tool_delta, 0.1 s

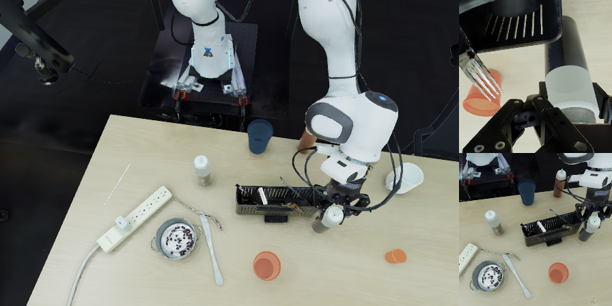R 274 745 191, -11 87 -48, 98 0 -21, 49. Camera 893, 0 89 46, 100 0 0

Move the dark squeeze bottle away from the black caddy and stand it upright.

R489498495500499500460
